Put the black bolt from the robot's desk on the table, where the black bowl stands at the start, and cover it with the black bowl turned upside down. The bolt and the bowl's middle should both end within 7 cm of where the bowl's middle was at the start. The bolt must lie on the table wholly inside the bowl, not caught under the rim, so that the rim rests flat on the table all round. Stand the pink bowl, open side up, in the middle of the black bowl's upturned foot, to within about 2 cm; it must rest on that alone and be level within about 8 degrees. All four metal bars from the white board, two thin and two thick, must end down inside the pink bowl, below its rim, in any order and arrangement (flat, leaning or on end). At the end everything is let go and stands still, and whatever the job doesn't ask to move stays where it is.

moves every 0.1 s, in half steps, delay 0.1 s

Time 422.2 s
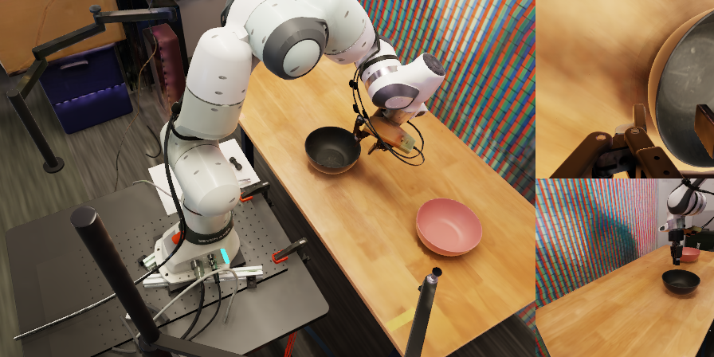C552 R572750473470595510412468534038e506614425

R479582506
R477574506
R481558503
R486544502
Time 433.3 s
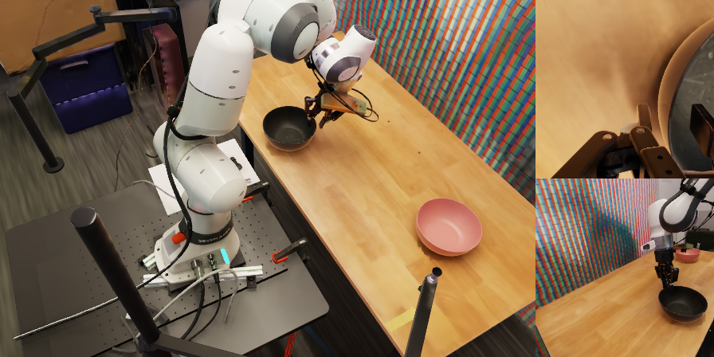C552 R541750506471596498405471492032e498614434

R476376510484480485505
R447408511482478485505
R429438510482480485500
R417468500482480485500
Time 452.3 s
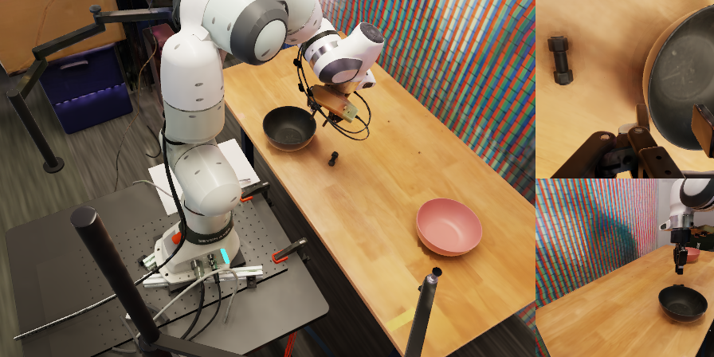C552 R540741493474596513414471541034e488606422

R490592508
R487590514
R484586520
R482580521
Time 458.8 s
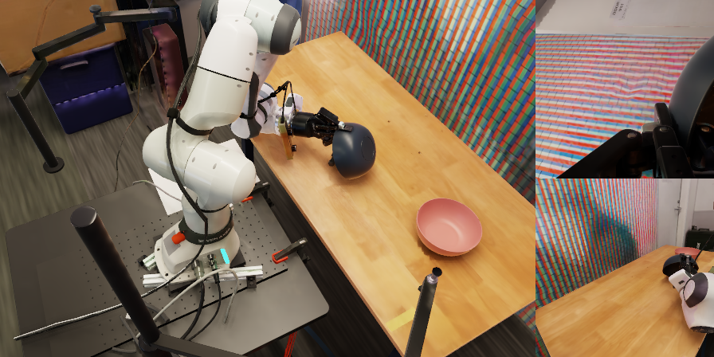C552 R563729474586473458524596487006e493636465

R499498506
hold
hold
hold
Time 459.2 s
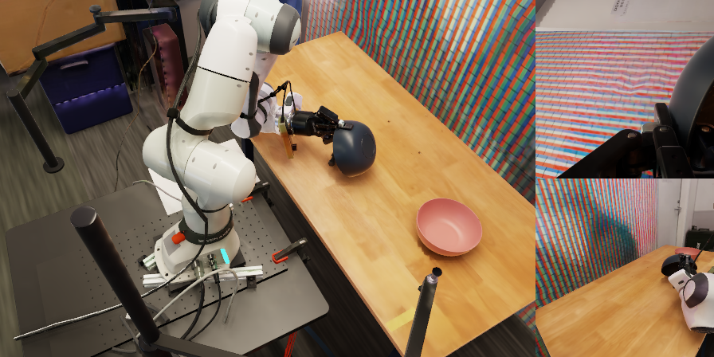C552 R562729475587473458524596488006e493636465

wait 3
R498502498
R496506499
R487508502506500511520
R479510506510500522520
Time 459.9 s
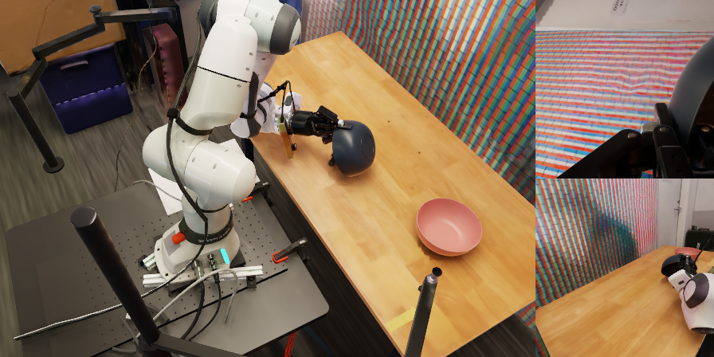C552 R562729476587473459524596488007e493635464

R477514506518500536537
R477514502521502544528
R481512493522504550536
R482510487521504552527
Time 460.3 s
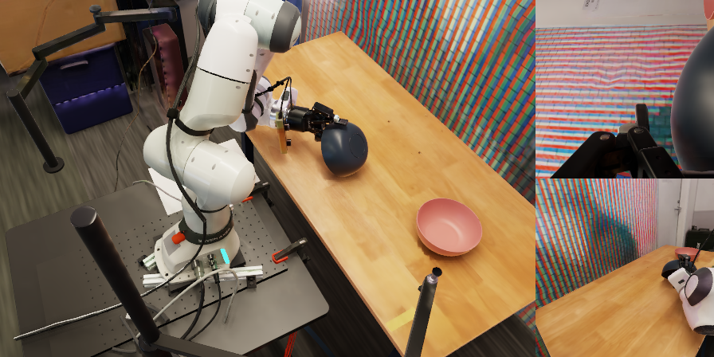C552 R560732480590491458509600497044e493630460

R487514481521504552535
R489520480521502552526
R485532481521502552521
R479542482519502552512
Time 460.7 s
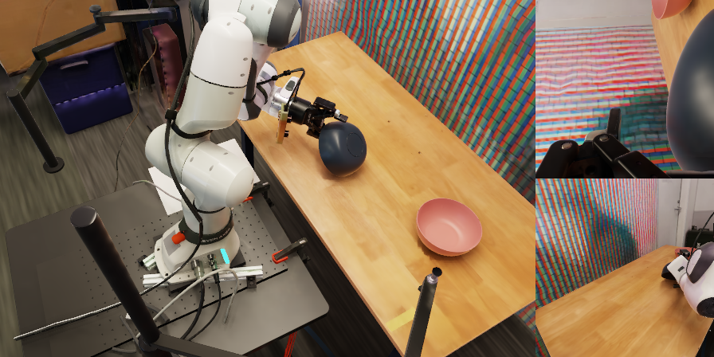C552 R560736480589517458486599509080e492621450

R466556488520502550500
R456568496518502548500
R445576503515502541500
R438582507512502535500
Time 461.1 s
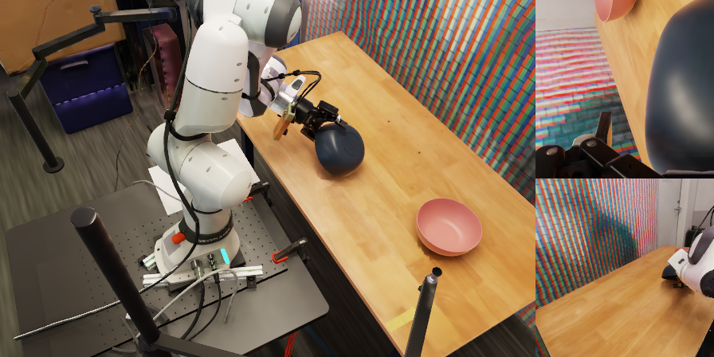C552 R557744480583539461465592518083e492617444

R446566507508502524500
R450564506503502517500
R454566506502504511500
R445554513503504509500
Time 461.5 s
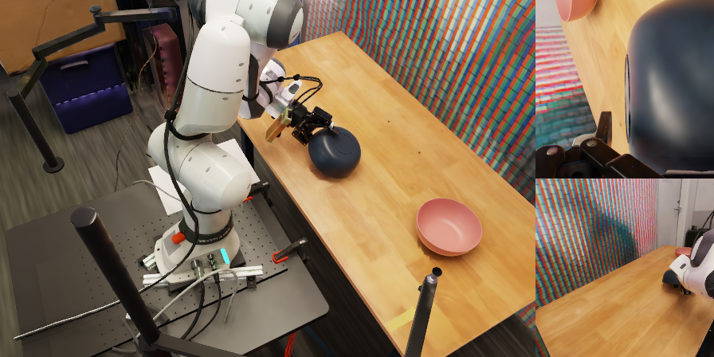C552 R551752481581546463458589519083e492618446

R435542523503504507500
R427524532503504505500
R423512533502506502500
R432470527502508502500
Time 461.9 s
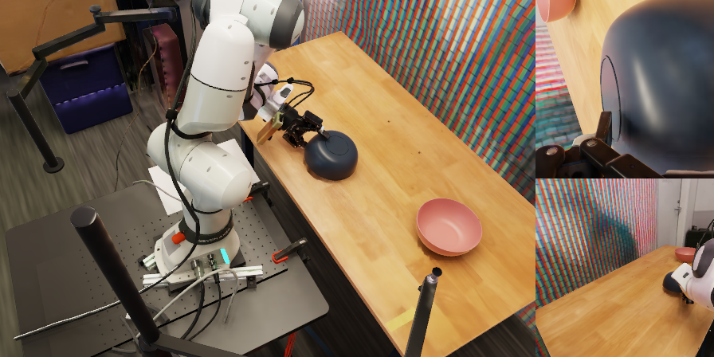C552 R543756485580548464456588520083e492619448

R444434519501508504500
R479396494508516510493
R509366473513520517493
R537378452517522521489
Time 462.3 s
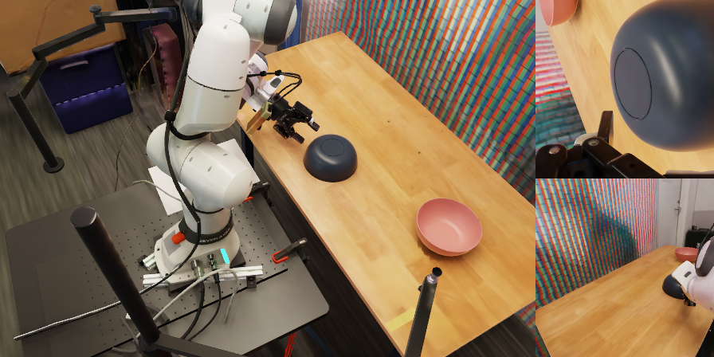C552 R539747488577550460456586525076e487615444

R552404436518520523494
R555432426519518522495
R537462439515514519500
R534480443515514519494
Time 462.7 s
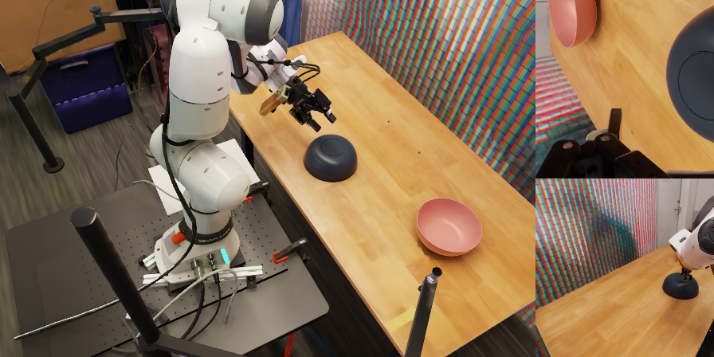C552 R550733480569559457454581536070e482607430

R538488446517514521494
R548490443519516522500
R540492454517514519500
R542492455517514519494
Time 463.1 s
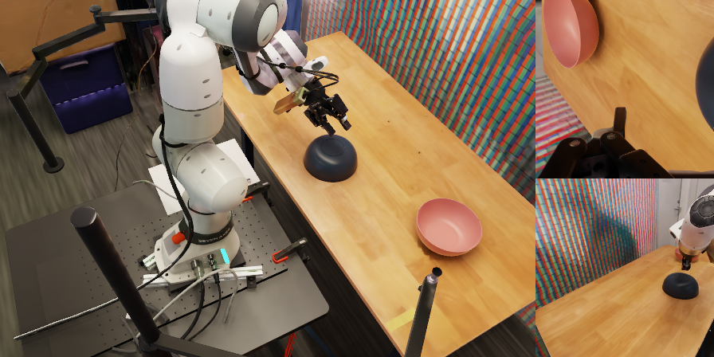C552 R559731472561566456452575545064e481605424

R544496455519516520494
R551498452521518522500
R543498463519514520500
R549498466519514518494
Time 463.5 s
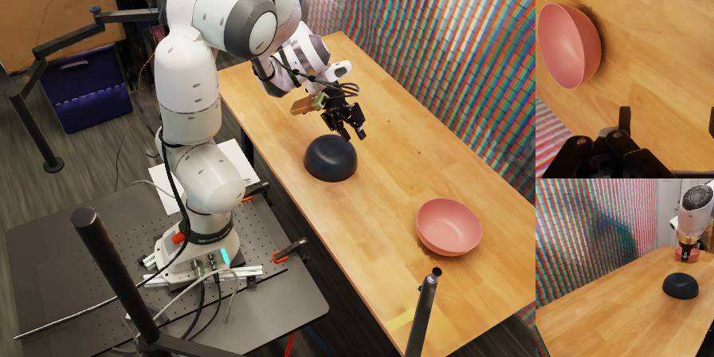C552 R567731464552573455451568554058e481604420

R554500469521514518494
R561502464523516520500
R553502473519514518500
R557504473519514518495
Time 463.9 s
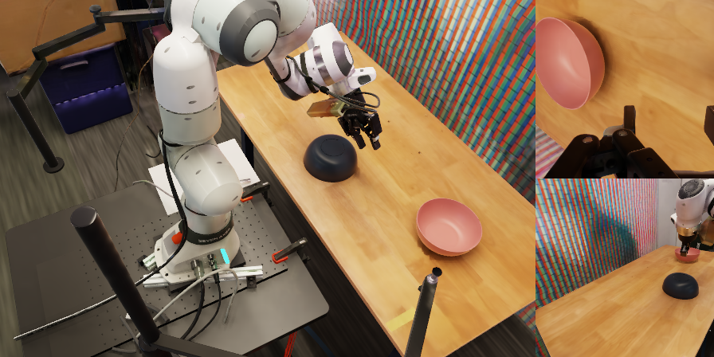C552 R576730456543580457451560563052e484604418

R561510476521514518495
R570514474523516518500
R562514480520514516500
R567516477520514516494
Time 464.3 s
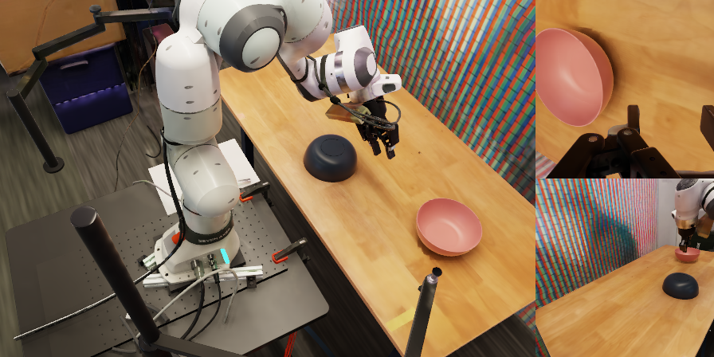C552 R585730449533585460453552571046e487605416

R571520478520514516494
R580520473522516516495
R568518481518512513500
R570518482516512513500
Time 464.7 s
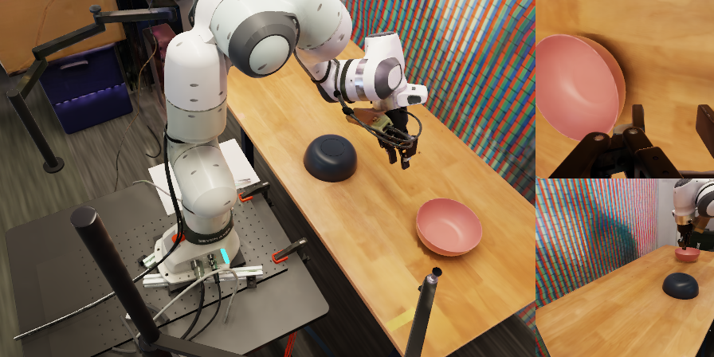C552 R594732442524590463456544578040e493606416

R565518487516510511500
R563518489516510511500
R557516490515508509500
R550512494511506506500
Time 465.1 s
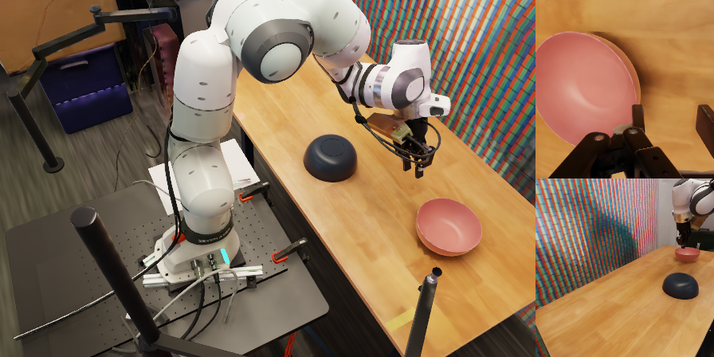C552 R601734438517593467458537583040e499609416

R541510499511506506500
R534510502509504506500
R530508503509504506500
R528506503507504505500
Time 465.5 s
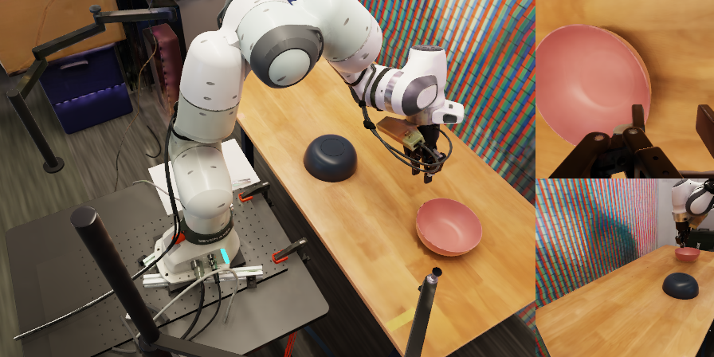C552 R606735436515594469459534585040e503611416

R526506502508504503500
R524504500507504505500
R522504500505502505500
R518502503506502503500
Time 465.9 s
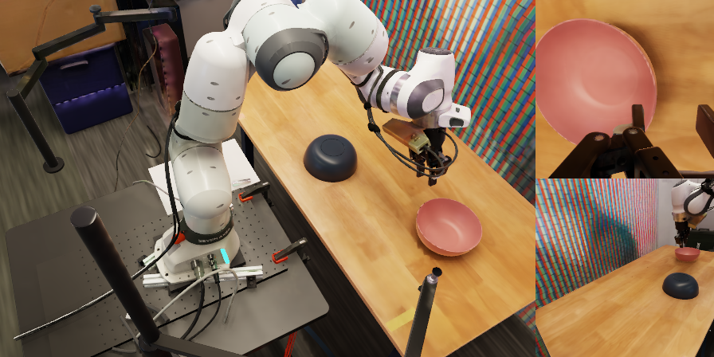C552 R609736434513595471460532586040e505612416

R513502506
R508502510
R506502511
R506500511
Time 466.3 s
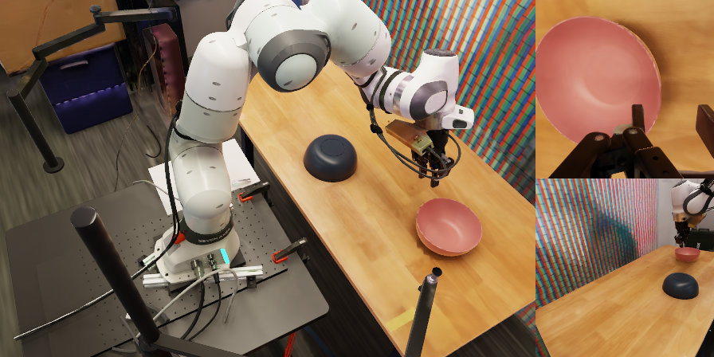C552 R609736434513595471461532586040e506612416

R507500509
R505500505
R501502504
R500502502
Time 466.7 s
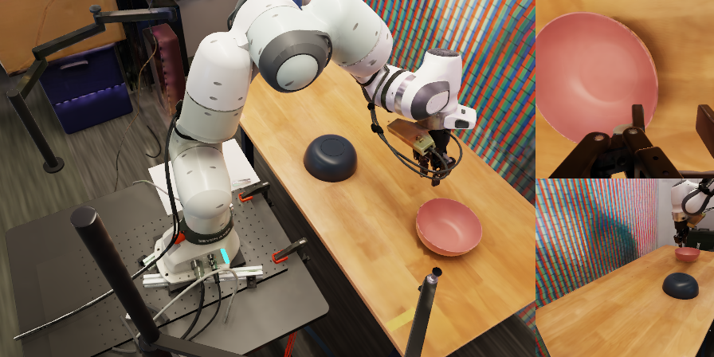C552 R610736435512595473461530587040e507612416

hold
hold
hold
hold
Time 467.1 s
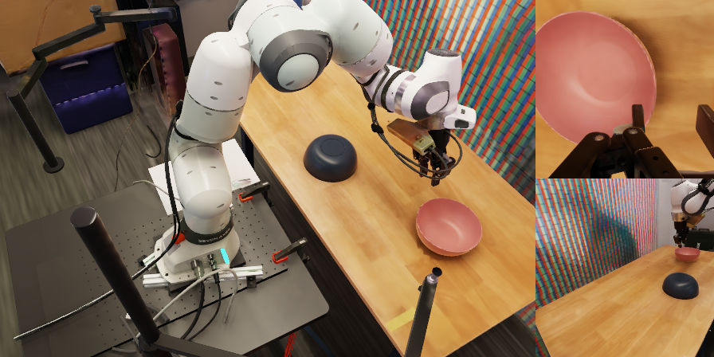C552 R610736435512595473461530587040e508613416

R505526493
R510552488
R517580483
R522596479
R523588482
R526586480
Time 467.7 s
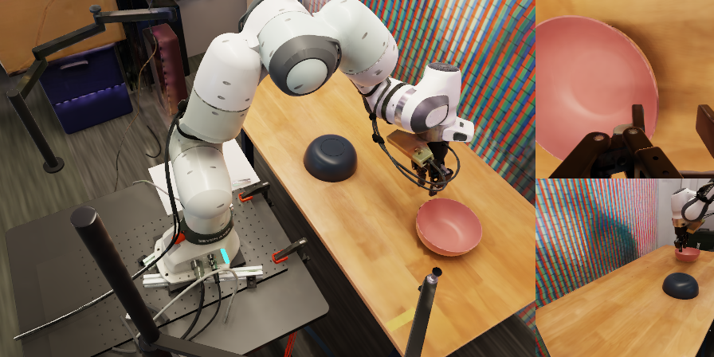C552 R611748432510596473461528587040e513617417

R526582478
R524576478497498495500
R522570479
R521554483497500493500
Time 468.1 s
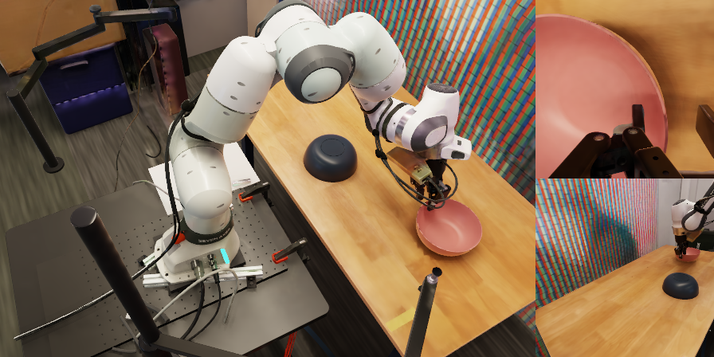C552 R612759429509596473460528587040e519622419

R520542489499500494500
R517524493499500494500
R513512496499500494500
R511504498499500494500
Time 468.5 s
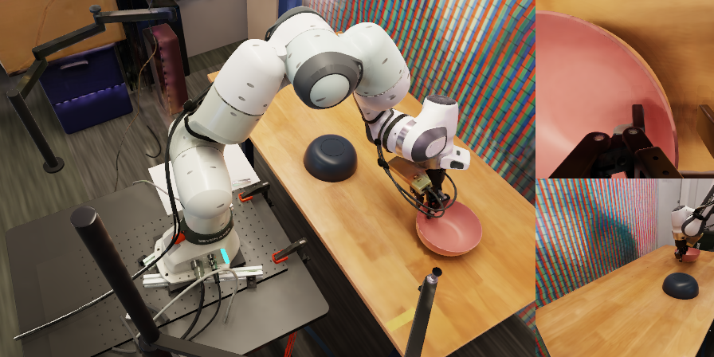C552 R614765428509596473460529587040e522625419

R511500498499500494500
R509500497499500494460
R509500497499500494460
R505502497501500496463
